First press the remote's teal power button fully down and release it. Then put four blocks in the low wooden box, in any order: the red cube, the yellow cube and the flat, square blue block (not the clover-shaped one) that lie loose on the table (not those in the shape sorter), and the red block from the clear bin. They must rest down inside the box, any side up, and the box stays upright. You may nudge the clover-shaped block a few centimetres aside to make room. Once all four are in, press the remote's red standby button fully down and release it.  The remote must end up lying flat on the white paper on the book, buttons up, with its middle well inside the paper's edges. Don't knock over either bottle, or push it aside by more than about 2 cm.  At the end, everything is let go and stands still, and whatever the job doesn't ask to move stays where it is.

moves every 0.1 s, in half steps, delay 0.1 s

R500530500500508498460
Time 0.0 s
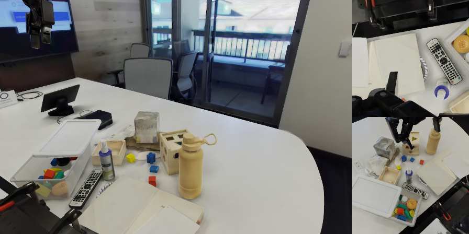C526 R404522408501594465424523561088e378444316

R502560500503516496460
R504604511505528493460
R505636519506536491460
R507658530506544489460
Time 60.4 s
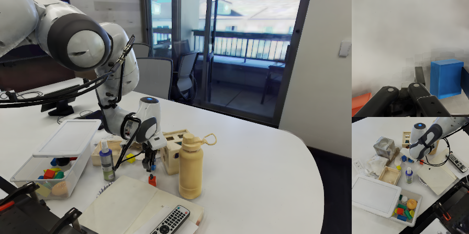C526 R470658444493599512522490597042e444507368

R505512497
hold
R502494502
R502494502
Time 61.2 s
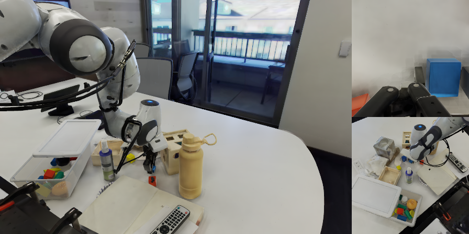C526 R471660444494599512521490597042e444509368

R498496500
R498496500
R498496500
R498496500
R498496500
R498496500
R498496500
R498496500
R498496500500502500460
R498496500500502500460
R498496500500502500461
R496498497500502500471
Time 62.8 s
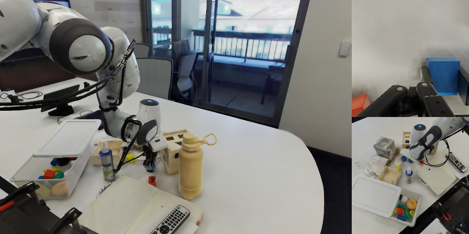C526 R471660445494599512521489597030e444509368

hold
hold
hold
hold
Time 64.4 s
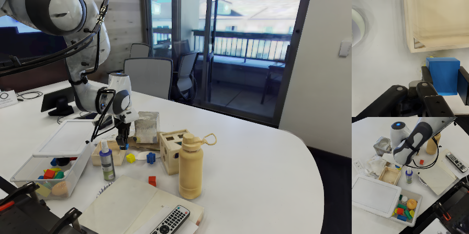C526 R436638460493600507505494600029e428492375

R427512556491488503490e462532542
R439524536491490503490e469534535
R462528519493496503490
R484526511493498503490
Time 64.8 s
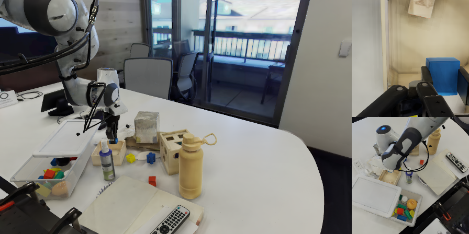C526 R424637467493600503498497600029e421492380

R498520510
R504516511
R504514511
R500512510
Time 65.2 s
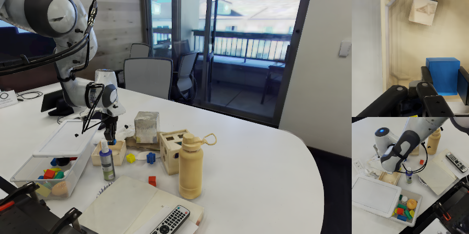C526 R422639467493600502497498600029e420493381

R498512512
R496508509
R497506508
hold
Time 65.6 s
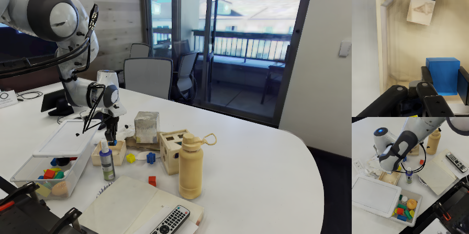C526 R422640468492600501498499600029e420495382

hold
R500496498
R500496498
R501496496
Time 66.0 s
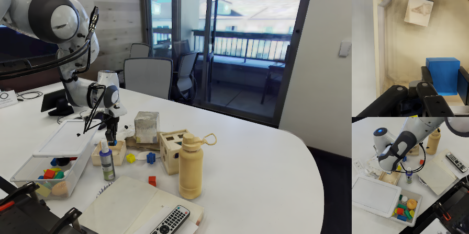C526 R422641469492600501497499600029e420496382

R501496496
R501496496
R501496496
R501496496
R501496496
R501496496
R501496496
R501496496
R499496496
R499496496
R497498495
R496498497
hold
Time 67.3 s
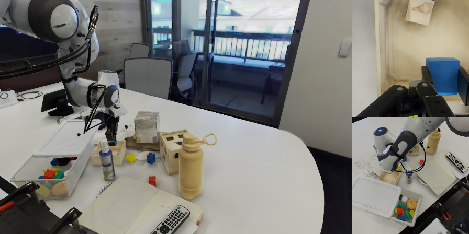C526 R423640468492600500497499600029e420496382

hold
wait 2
R498520502500502502490
R496542499498502502490
R496560501
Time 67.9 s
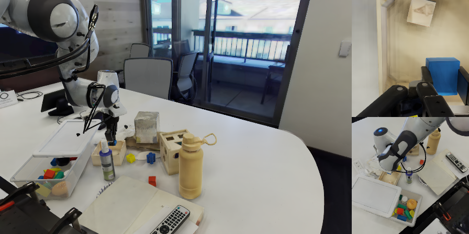C526 R422640468492600500497500600029e420496382

R497574504496502501490
R502578513
R507576520
R510570524
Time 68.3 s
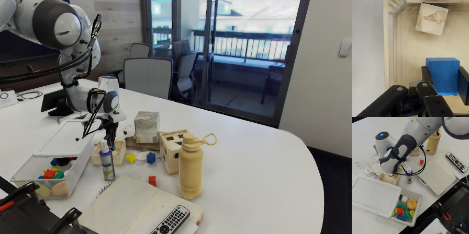C526 R420647465490599498498502600029e421500383

R514562525
R509554518
R502546511
R502536511503498494490
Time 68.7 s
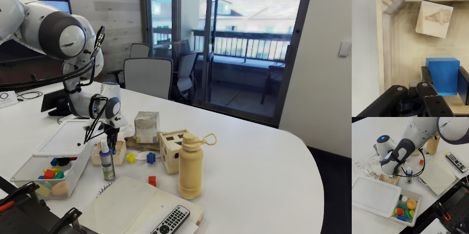C526 R420653465488599497499503600029e421505385

R504528513503498494490
R507524518505498495490
R511522518505498493490
R511522518505498493490
R511522518505498493490
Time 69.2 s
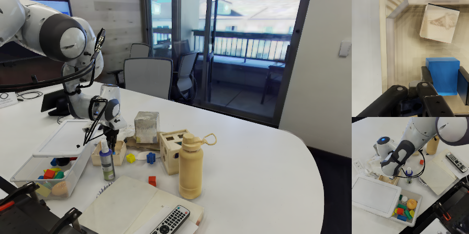C526 R420655465488599496499503600029e421507385

R507520516503498494490
R504516513
R503510509
R503504505
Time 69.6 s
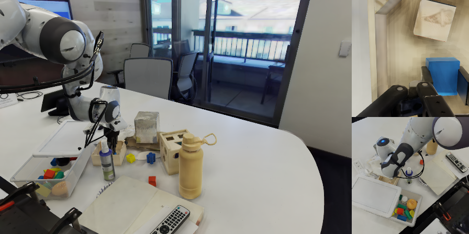C526 R420657466490599498498502600029e420509386

R504498501
R504496499
R501496496
R499496496
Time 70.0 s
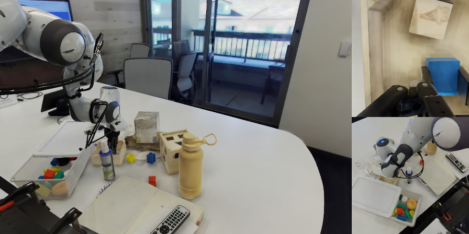C526 R421658467491600498497502600029e420510387

R499496496
R499496496
R499496496
R499496496
R499496496
R499496496
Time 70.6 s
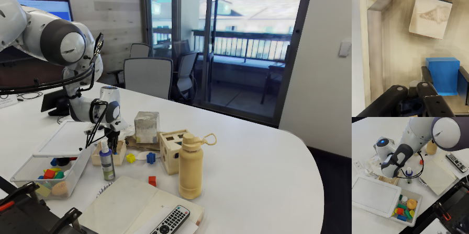C526 R421658467491600498497502600029e420510387

R499496496
R499496496
R499496496
R499496496
R499496496
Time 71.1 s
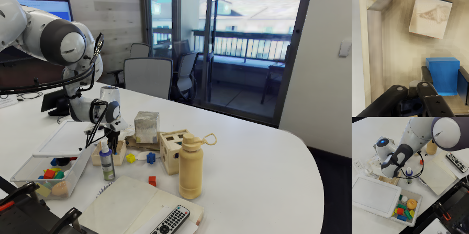C526 R421658467491600498498502600029e420510387

R496496497
R496496497
hold
hold
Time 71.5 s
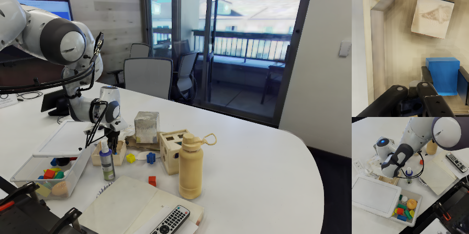C526 R421657467491600498498502600029e420509387

hold
hold
hold
R500502500500500500514
R500502500500500500510
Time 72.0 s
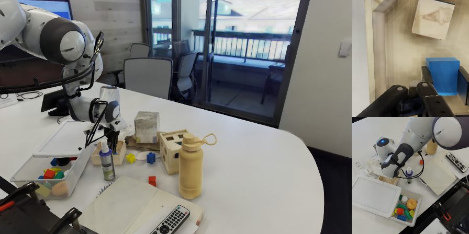C526 R421657467491600498498502600029e420509387

R500502500500500500510
hold
hold
hold
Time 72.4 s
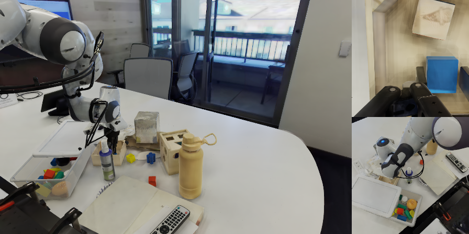C526 R421657467491600498498502600039e420509387

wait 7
R497476495
R494452491
R494416487
R497386483
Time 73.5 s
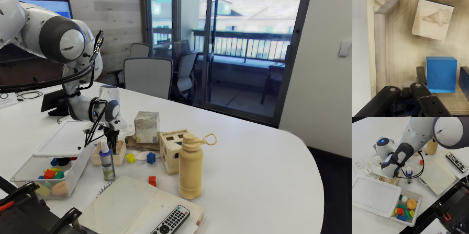C526 R420655467491600498498502600039e420506386

R522376459500518500500
R545378433498534502500
R576410418497552504500
R594438418499564506500
